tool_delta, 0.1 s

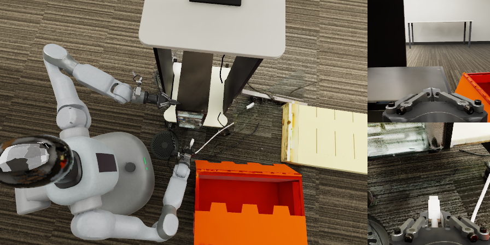R 59 1544 237, 24 69 68, 94 0 -33, 19. L -17 1091 379, 97 20 -11, -11 1 -99, 0. Camera 1655, 0 97 25, 100 0 0

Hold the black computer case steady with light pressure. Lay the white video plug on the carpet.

R474503522499499501481 L492500500500498500500
